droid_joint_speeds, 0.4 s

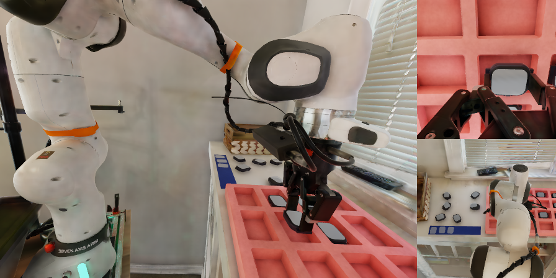R joints -7 -5 -25 -121 -3 118 -9, 444 -285 60, 0 -1 -100, 38 92 -1, 52. Camera 150 -474 286, 39 89 -26, 92 -38 7

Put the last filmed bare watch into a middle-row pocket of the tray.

[0.00, 0.03, -0.01, -0.04, 0.01, 0.06, -0.01, 0.87]
